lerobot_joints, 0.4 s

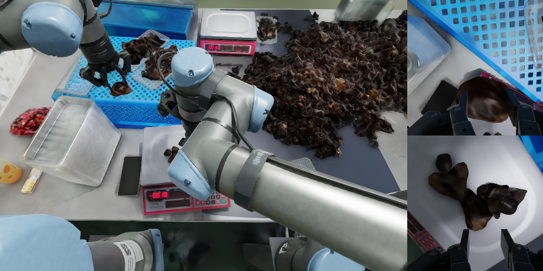R joints -31 -89 -111 -70 90 0, 347 24 202, 0 0 -100, 85 -52 0, 37. L joints -78 -89 -97 -84 90 -26, 498 275 287, 0 0 -100, 61 -79 0, 44. Camera 75 2 759, 46 0 -89, 1 -100 0
{"right_j1.pos": -30.8, "right_j2.pos": -88.6, "right_j3.pos": -110.8, "right_j4.pos": -70.4, "right_j5.pos": 90.1, "right_j6.pos": 0.1, "right_grip.pos": 42, "left_j1.pos": -77.9, "left_j2.pos": -89.0, "left_j3.pos": -97.3, "left_j4.pos": -83.7, "left_j5.pos": 90.3, "left_j6.pos": -26.1, "left_grip.pos": 50}

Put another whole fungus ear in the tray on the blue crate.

{"right_j1.pos": -24.8, "right_j2.pos": -99.1, "right_j3.pos": -99.5, "right_j4.pos": -71.3, "right_j5.pos": 90.3, "right_j6.pos": -12.7, "right_grip.pos": 42, "left_j1.pos": -71.2, "left_j2.pos": -102.0, "left_j3.pos": -81.1, "left_j4.pos": -87.0, "left_j5.pos": 90.3, "left_j6.pos": -20.6, "left_grip.pos": 4}
